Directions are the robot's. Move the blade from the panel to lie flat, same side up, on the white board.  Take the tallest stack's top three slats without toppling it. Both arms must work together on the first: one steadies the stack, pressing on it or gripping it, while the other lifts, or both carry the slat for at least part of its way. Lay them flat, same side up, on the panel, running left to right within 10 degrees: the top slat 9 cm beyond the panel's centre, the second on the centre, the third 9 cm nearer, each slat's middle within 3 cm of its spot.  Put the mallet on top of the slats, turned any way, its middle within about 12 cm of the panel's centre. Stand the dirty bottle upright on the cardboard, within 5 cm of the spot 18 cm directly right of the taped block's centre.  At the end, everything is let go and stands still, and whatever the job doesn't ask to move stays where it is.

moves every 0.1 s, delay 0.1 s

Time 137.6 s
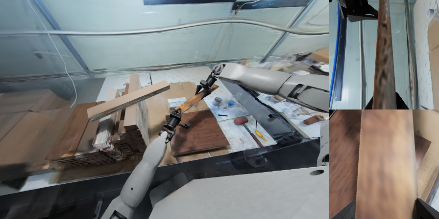C552 R565626378450578461438499579055e648564308 L528628350549499587501600501015e450649209 E475552

R505538488499503500490 L502540493499503500490
R506538487500503499490 L501538493500503500490
R505537487500503500490 L501537494500503501490
R506537487499503500490 L502537493500503501490
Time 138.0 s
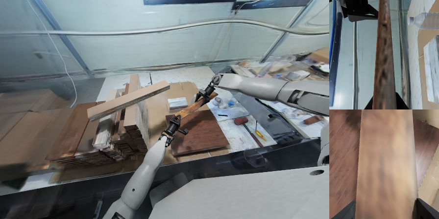C552 R567642373449578463442500581055e650567306 L529644348553499585501600500015e449649205 E475552

R507537488499503500490 L502538493499503500490
R506537488499503500490 L503539493499503500490
R506538488499503500490 L502539493
R505530490 L501532495499502501490
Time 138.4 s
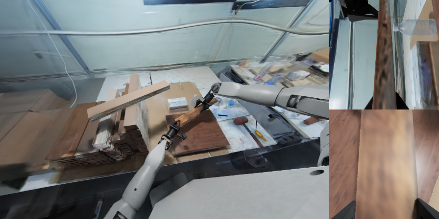C552 R570658369447578466446500584055e651570304 L530660345557499582501600501015e449649204 E475552

R504523493499501499490 L501524496
R501510497 L500511499500501500540
R500503500 L500504500500500501540
L500499500500500500536
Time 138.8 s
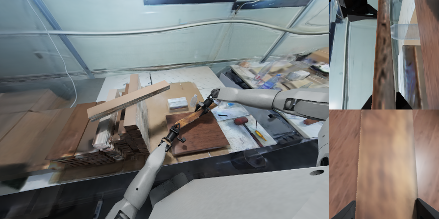C552 R571666366447578466448501585055e651572303 L531669343558500581501600500030e450650203 E475552

L500498500500500500516
L500498500
L500497501
L500498500
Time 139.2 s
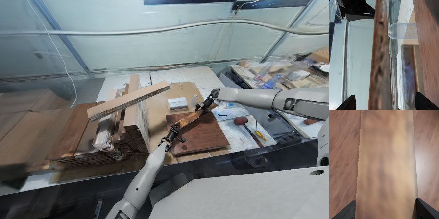C552 R571666366447578466448501585055e651572303 L530669343558500581500600500056e450650203 E475552

hold
R497502500500505501490 L493499490
R494505500500510501490 L486498481
R490510500500516500490 L476498464
R489513496499517499490 L467501453
R490523496500518499490 L464499446
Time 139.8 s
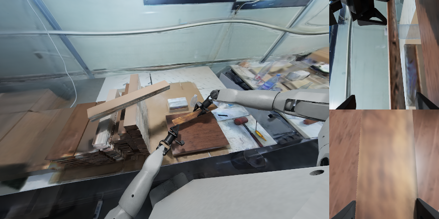C552 R567669368442578476461500592055e651573303 L526666335559499581501600501056e445649196 E475552

R495516496500511500490 L475500463
R494521495499511500490 L477497463
R495513495498507500490 L485496476500500500500
R493517499500507500490e497511498 L480489466
